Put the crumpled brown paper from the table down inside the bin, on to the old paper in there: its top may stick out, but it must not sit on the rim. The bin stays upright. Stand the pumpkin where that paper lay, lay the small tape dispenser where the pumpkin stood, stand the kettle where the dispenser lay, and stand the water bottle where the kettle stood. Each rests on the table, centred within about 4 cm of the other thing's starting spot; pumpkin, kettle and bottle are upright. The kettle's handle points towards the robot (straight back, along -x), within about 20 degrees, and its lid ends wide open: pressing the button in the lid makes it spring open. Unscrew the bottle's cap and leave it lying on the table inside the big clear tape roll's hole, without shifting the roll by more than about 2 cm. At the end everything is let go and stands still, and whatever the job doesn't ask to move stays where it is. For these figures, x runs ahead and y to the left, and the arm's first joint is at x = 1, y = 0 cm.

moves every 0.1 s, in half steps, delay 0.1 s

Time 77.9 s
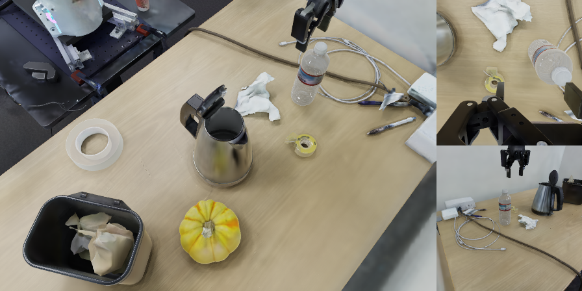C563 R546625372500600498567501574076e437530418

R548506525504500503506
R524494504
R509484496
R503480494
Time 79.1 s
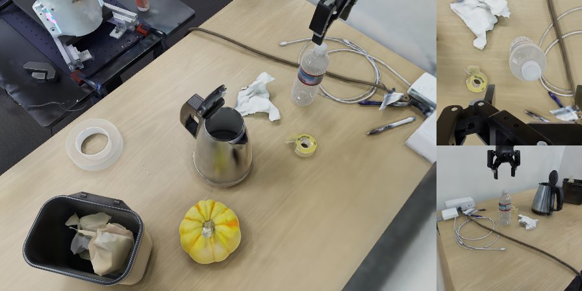C563 R554627377499600500567501574088e444535417

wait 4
R499512506
R498526510
R498552510
R498574510
R501576506
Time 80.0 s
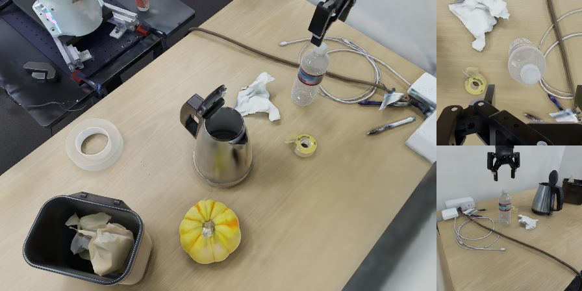C563 R554630378498600500567501574088e444536417

R501568504
R500542502
R500522502
R498508502
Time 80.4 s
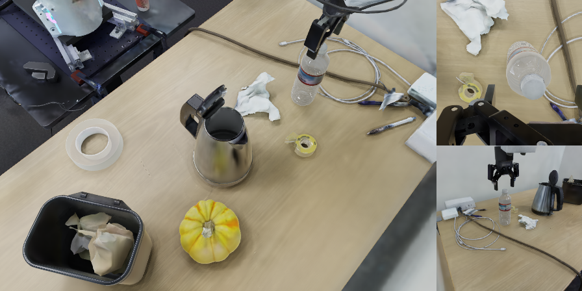C563 R554639378498600501566500575088e446538415

hold
R498502502498502498460
R498502502498502498460
R496502501498502498460
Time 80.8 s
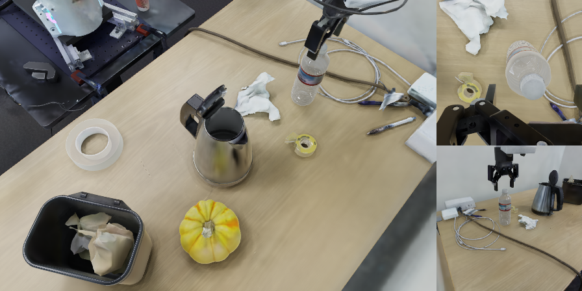C563 R555639378499600501566500575077e446538415

R496502501498502500460
R494500501498502500460
R494496501498502500460
R495494503498502500472
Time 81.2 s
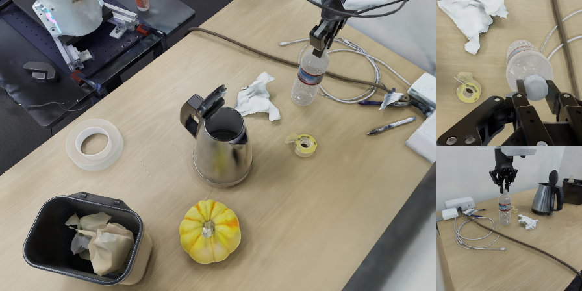C563 R555640378499600501566500575028e446538415

R497494504500502500473
R497494504500500500473
R500494502500500500473
R500494500
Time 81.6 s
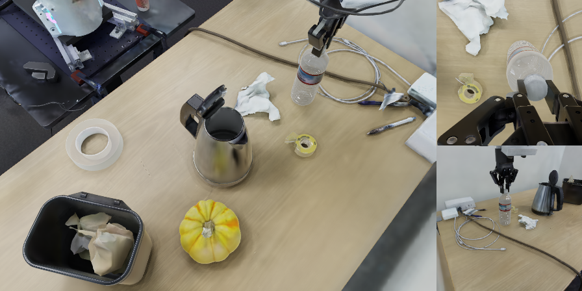C563 R554640378499600500567501575027e446537416

R500494500
R502494500
R502494500
R502478500
R502460500500502500490
R492424501500510500490
R482392501502518500490
R453378504502530500490
